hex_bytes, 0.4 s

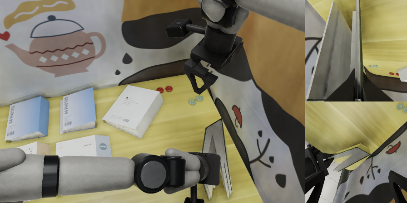R 124 426 408, -3 100 -1, 58 3 81, 89. L 130 628 292, 37 81 45, -93 29 24, 4. Camera 791, 0 78 62, 100 0 0

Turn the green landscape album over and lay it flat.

80080080080080080002F92D7BE82E8DF76D56BFFF
